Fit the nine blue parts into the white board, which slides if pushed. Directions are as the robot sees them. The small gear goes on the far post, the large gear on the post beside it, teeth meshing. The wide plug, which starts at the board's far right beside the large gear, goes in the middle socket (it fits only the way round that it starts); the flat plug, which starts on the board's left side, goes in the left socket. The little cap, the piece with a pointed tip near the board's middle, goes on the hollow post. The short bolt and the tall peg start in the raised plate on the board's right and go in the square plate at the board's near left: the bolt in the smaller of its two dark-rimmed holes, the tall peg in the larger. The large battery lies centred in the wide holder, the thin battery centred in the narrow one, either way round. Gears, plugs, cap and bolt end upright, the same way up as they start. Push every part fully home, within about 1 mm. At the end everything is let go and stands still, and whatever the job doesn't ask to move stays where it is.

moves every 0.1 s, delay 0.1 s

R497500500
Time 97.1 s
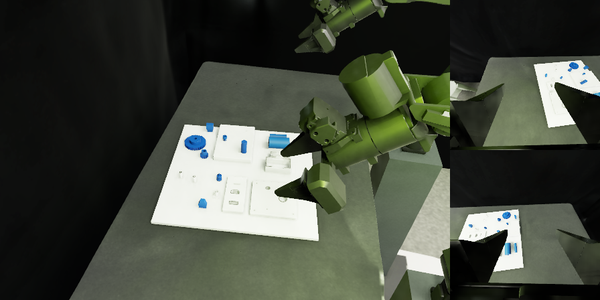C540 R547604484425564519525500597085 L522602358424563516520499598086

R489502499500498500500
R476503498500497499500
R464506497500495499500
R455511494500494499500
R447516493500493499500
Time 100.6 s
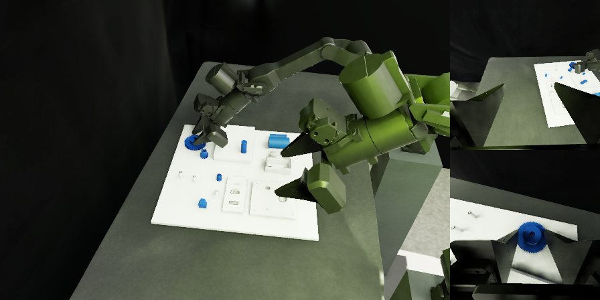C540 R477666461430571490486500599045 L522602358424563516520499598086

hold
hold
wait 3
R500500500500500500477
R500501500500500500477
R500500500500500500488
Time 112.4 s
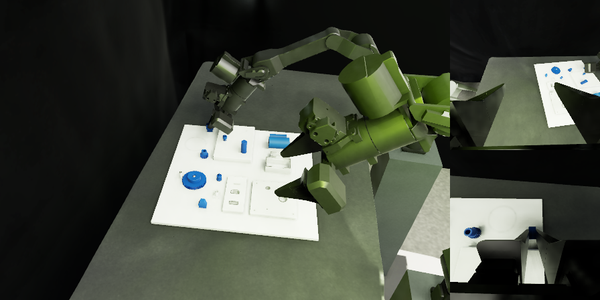C540 R488666476443582504508500600010 L522602358424563516520499598086

hold
hold
R500497500
R500494500
R502483492
R505471485
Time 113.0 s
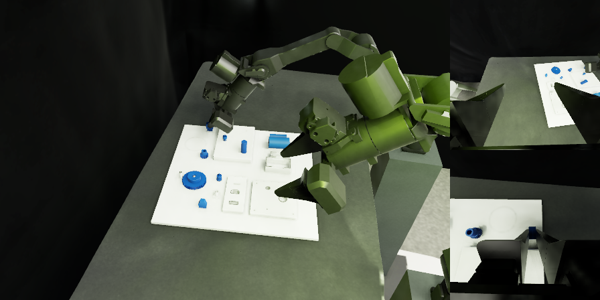C540 R488665476444583504508500600010 L522602358424563516520499598086

R506466480
R506467480
R504481490
R501492497
hold
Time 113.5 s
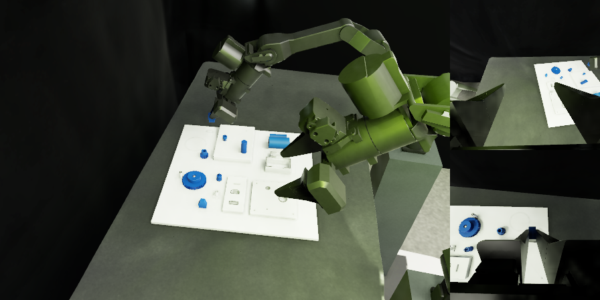C540 R490652468443582504508500600010 L522602358424563516520499598086

hold
hold
hold
R500502492
R502506469499501499500
R507511440
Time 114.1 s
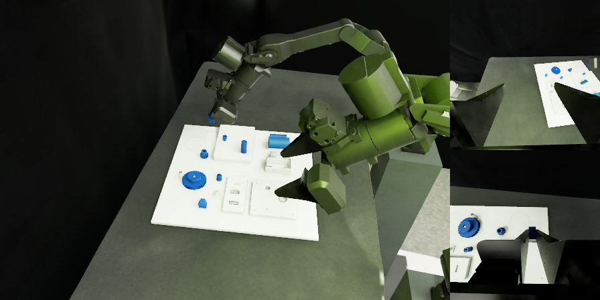C540 R490652466443582505508500600010 L522602358424563516520499598086

R513513419499502499500
R521516408
R527514408499502501500
R531512418
R529509435499501502500
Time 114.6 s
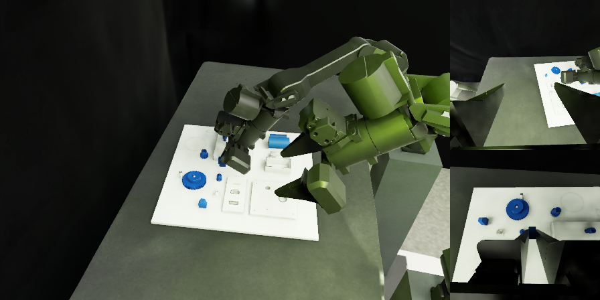C540 R501660420444583506511500599010 L522602358424563516520499598086

R519505462
R508501487
hold
hold
hold
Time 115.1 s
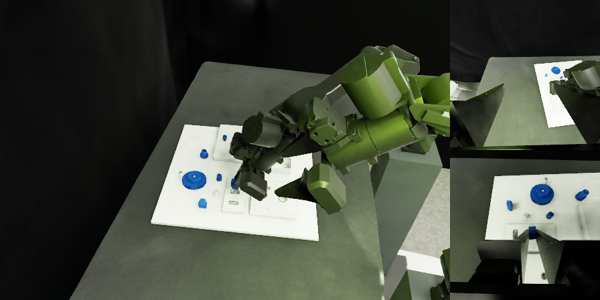C540 R506661411443582506512501599010 L522602358424563516520499598086

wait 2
R500502499
R500504501
R501505501
R501505501
R500503500
R500503500
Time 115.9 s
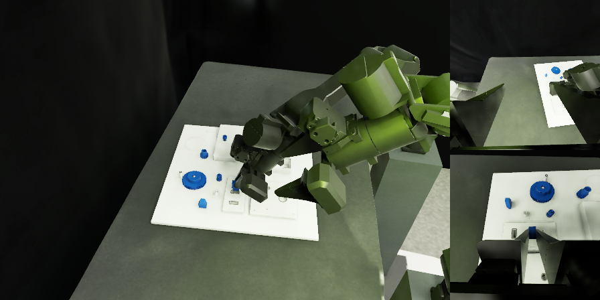C540 R506662411443582506512501599010 L522602358424563516520499598086

R500503500
R499504500
R499503500
R500503500
R500503500
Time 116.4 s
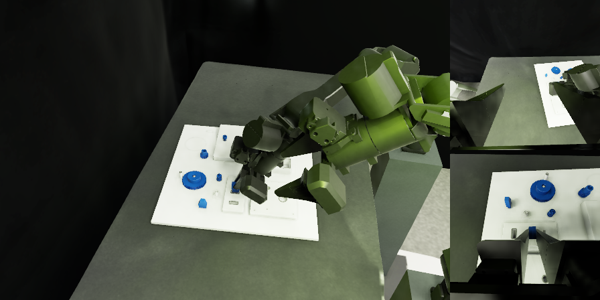C540 R506664411443582506512501599010 L522602358424563516520499598086

R501503499
R500502501
R500503501
R500505501
R499505500
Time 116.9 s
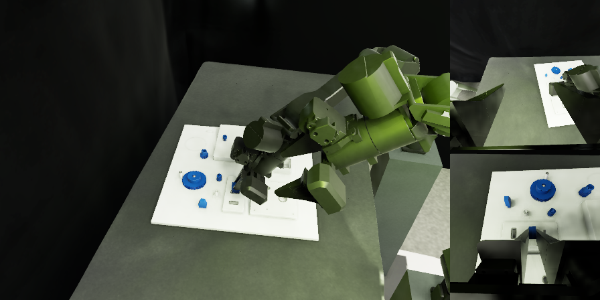C540 R506664411442581506512501599010 L522602358424563516520499598086

R499507499
R499504499
R500504500
R500504500
R501504500
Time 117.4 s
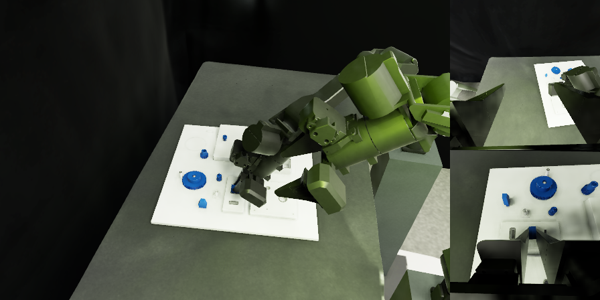C540 R506667412442582506512501599010 L522602358424563516520499598086

R500502500
R500502501
R500502500
R500502500
hold
R501502500
R501502500
R501502500
R500499500
R499496500500500501500
R499498500500500501517
R500499500500500501517
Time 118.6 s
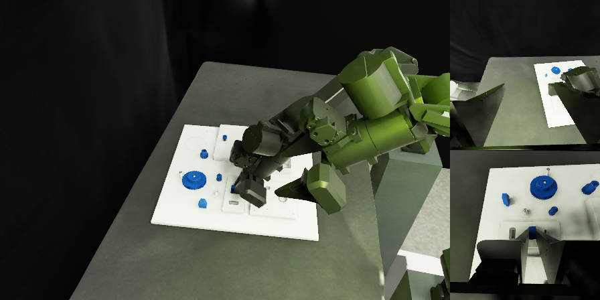C540 R506667412442581506512501599013 L522602358424563516520499598086

R500498500500500500513
hold
R499498500
hold
hold
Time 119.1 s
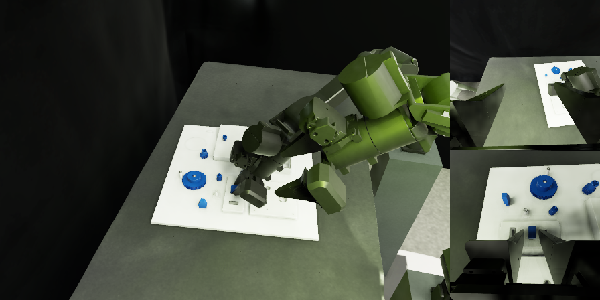C540 R506667412442581506512501599025 L522602358424563516520499598086

hold
R500494500
R500488500
R500486502
R500488505
R500493504
R499497501
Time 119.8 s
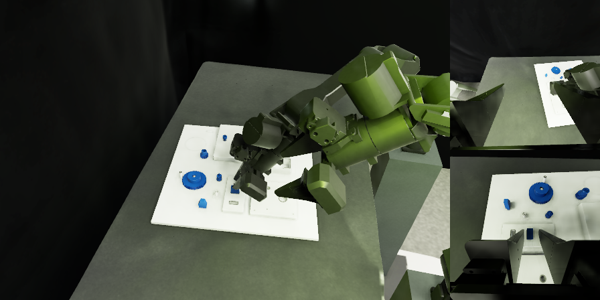C540 R506662413442581506512501599025 L522602358424563516520499598086

R499500500
hold
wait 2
R497499510500500499500
R488501539501501495500
R481501572502501491500
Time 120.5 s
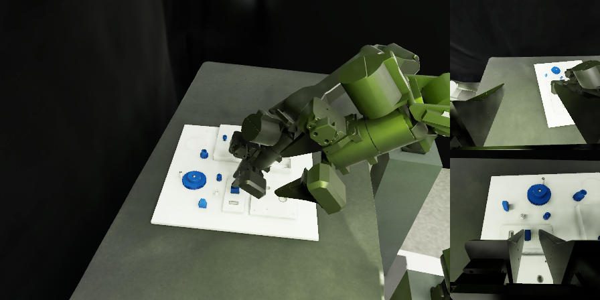C540 R504662418444583506512500599025 L522602358424563516520499598086

R482500596502500489500
R489500600500500489500
R497499586498499490500
R501499556498499494500
R501500522
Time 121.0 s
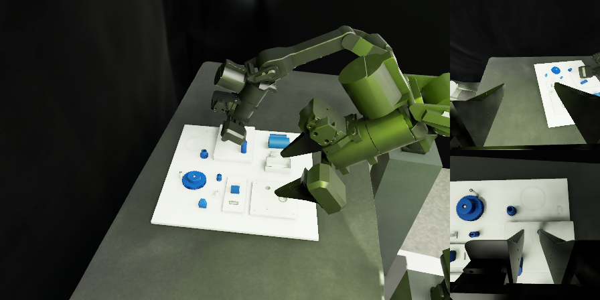C540 R499661461459591505512500599025 L522602358424563516520499598086

R500501502
R500500497
hold
hold
hold
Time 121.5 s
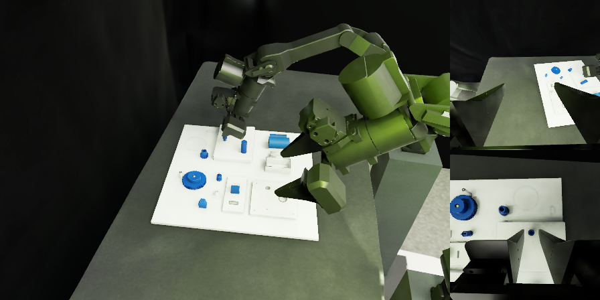C540 R499661461459591505511500599025 L522602358424563516520499598086

hold
R500504500
R500514500
R500517500
R500510500
R500503500
hold
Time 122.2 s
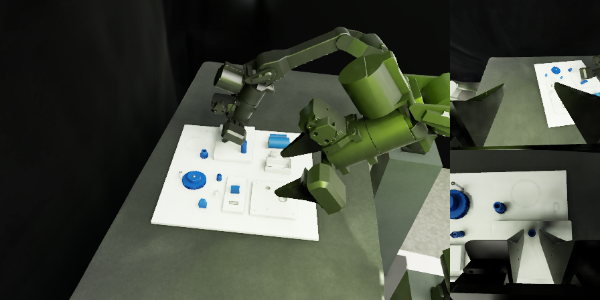C540 R499666461459591505512500599025 L522602358424563516520499598086

hold
hold
R500499500500501500481
R501500500500501499481
R500500499500500500492
hold
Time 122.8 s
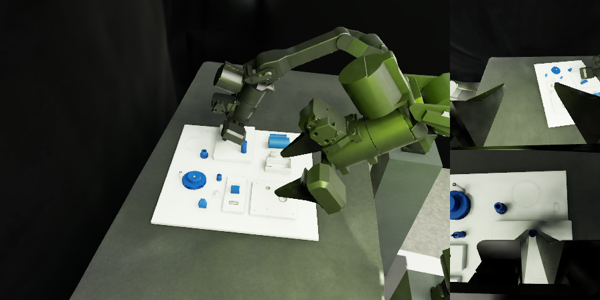C540 R499666461459591505512500599009 L522602358424563516520499598086

hold
hold
R501496500
R501492500
R500488500
